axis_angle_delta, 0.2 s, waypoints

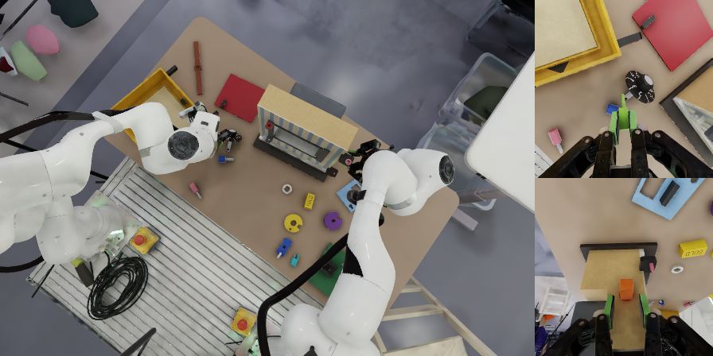R 684 -192 160, -8 52 -85, -99 -16 0, 32. L 479 190 132, 25 8 -96, 89 -42 20, 12. Camera 361 -111 1267, 11 8 -99, 59 -81 0

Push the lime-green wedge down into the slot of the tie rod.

right position: 0.0 0.0 0.0; rotation: -0.35 -0.05 -0.94 0.5
left position: 2.1 -1.1 1.8; rotation: -0.88 0.32 0.36 9.7; gripper: 0.0
